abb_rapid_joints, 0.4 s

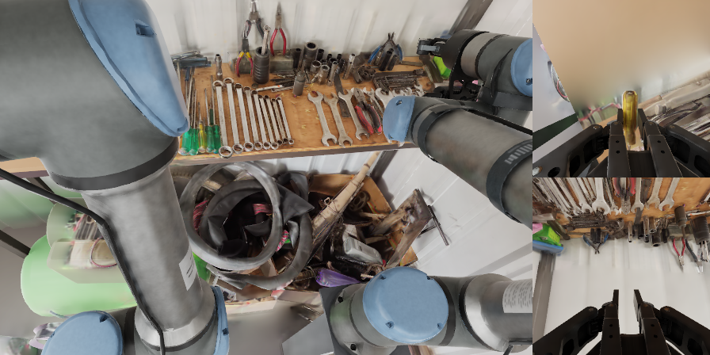R joints -101 -81 -133 4 96 -183, 509 -459 334, 87 -7 -49, 9 100 1, 21. L joints -84 -111 -107 -44 103 -57, 601 241 90, 11 23 -97, 90 -44 0, 21. Camera -60 34 757, 51 -15 -85, -16 -98 7
T_ROB_R: MoveAbsJ [-101.4,-80.9,-132.8,3.8,95.6,-183.5], vmax, fine, tool0;
T_ROB_R: g_MoveTo 21.4;
T_ROB_L: MoveAbsJ [-83.8,-110.6,-107.1,-44.1,102.7,-57.2], vmax, fine, tool0;
T_ROB_L: g_MoveTo 21.0;

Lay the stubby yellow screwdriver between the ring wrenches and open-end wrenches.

T_ROB_R: g_MoveTo 20.7;
T_ROB_L: MoveAbsJ [-96.9,-112.3,-104.2,-44.6,102.3,-53.8], vmax, fine, tool0;
T_ROB_L: g_MoveTo 0.0;
